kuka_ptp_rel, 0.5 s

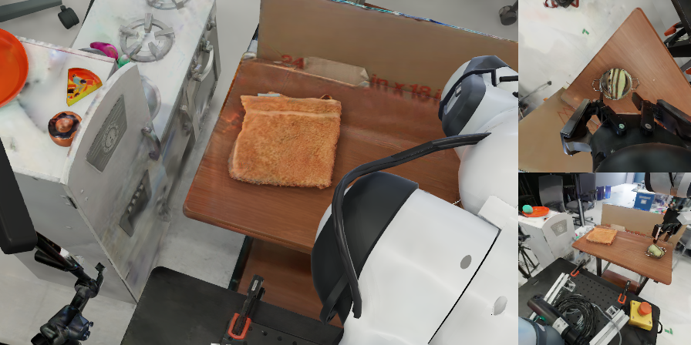R joints -12 30 -5 -106 4 137 -67, 621 -177 93, 0 0 -100, -74 68 0, 68. Camera 61 30 1044, 41 15 -90, 35 -94 0

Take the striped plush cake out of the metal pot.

PTP_REL {A1 -0.49, A2 3.75, A3 0.63, A4 -0.26, A5 0.31, A6 3.94, A7 -0.83}
GRIP(68.0)
